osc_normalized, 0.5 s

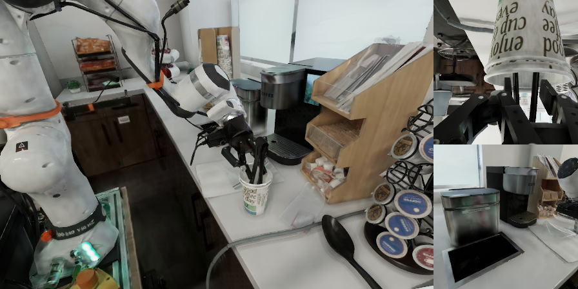R 459 -174 133, -7 -82 -56, 100 -9 0, 38. Camera 196 -546 480, 34 80 -49, 90 -43 -8

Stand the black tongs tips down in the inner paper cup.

[0.022, 0.292, 0.248, 0.002, 0.001, 0.003, -0.22]
